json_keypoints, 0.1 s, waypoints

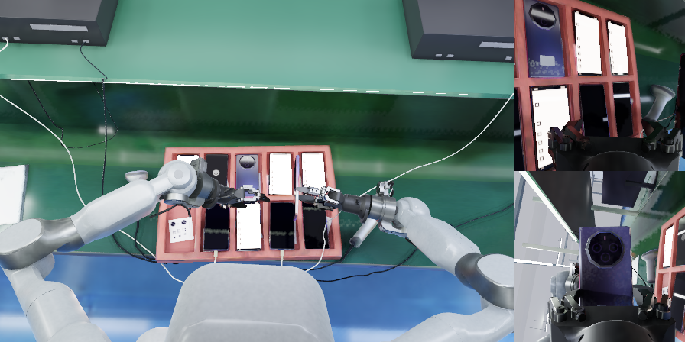R 487 -145 261, 17 99 2, 17 -1 -99, 77. L 487 -36 179, 16 -67 -73, -6 -74 67, 88. Camera -6 -39 1314, 47 0 -88, 4 -100 1
{"right": {"points": [466.2, -263.3, 258.2, 478.2, -144.7, 309.0, 494.9, -145.4, 213.0]}, "left": {"points": [467.6, 44.1, 266.6, 483.9, -76.3, 215.7, 490.1, 4.0, 143.2]}}

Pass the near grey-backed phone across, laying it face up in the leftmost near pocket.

{"right": {"points": [465.2, -262.7, 260.1, 481.3, -144.0, 289.3, 491.3, -145.2, 233.5]}, "left": {"points": [475.5, 51.1, 275.1, 490.3, -76.0, 243.5, 498.9, -7.1, 159.2]}}
